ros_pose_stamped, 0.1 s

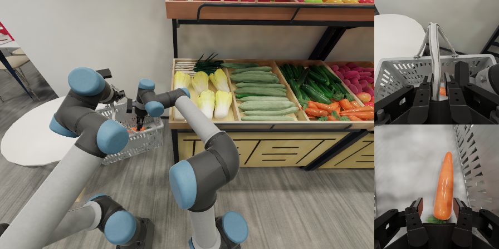R 490 255 196, -6 35 -94, 97 23 3, 49. L 434 306 427, 67 24 -71, 37 -93 4, 17. Camera -102 -26 827, 69 -2 -72, -1 -100 2
right_pose: {position: {x: 0.4900, y: 0.2553, z: 0.1961}, orientation: {x: -0.607, y: -0.774, z: -0.120, w: 0.132}}
right_gripper: {position: 0.0492}
left_pose: {position: {x: 0.4340, y: 0.3062, z: 0.4273}, orientation: {x: -0.905, y: -0.183, z: -0.379, w: 0.056}}
left_gripper: {position: 0.0173}

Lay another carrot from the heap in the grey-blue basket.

right_pose: {position: {x: 0.4884, y: 0.2400, z: 0.2666}, orientation: {x: -0.581, y: -0.785, z: -0.135, w: 0.168}}
right_gripper: {position: 0.0494}
left_pose: {position: {x: 0.4340, y: 0.3062, z: 0.4271}, orientation: {x: -0.905, y: -0.183, z: -0.379, w: 0.056}}
left_gripper: {position: 0.0001}
